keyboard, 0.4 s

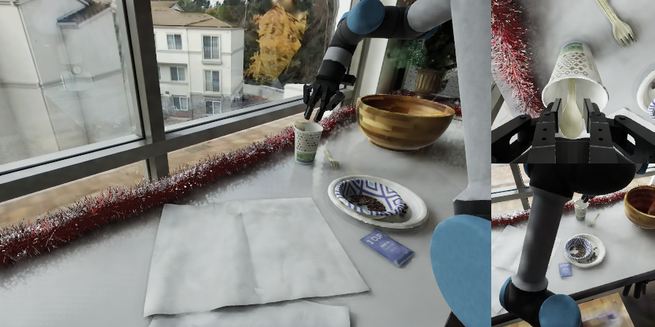R 210 241 815, -36 87 -33, 70 2 -71, 25. Camera 390, 1 45 89, 100 -3 0

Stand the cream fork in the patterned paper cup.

> d49 f23 s11 i22 q12 l9
